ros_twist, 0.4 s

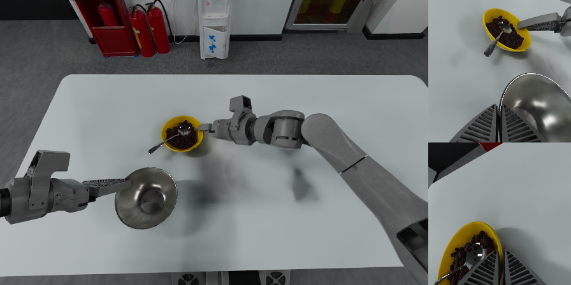R 692 118 38, 44 61 -66, 15 -78 -61, 5. L 482 333 84, 36 -59 -73, -39 -80 46, 4. Camera 303 98 642, 48 -3 -88, -3 -100 2

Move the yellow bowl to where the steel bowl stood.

right_twist: {linear: {x: 0.001, y: -0.001, z: 0.006}, angular: {x: 0.00, y: 0.00, z: 0.01}}
right_gripper: {position: 0.000}
left_twist: {linear: {x: 0.000, y: 0.000, z: 0.000}, angular: {x: 0.00, y: 0.00, z: 0.00}}
left_gripper: {position: 0.000}
